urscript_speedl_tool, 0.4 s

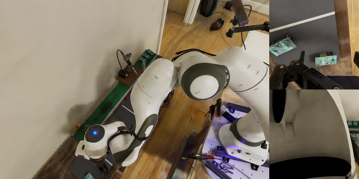R -184 898 78, -12 97 -22, 62 -10 -78, 88. Camera 993, 0 86 51, 100 0 0

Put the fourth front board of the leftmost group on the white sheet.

speedl(in_tool([-0.083, 0.025, 0.033, -0.02, -0.02, -0.13]), a=5)
rq_move(0)
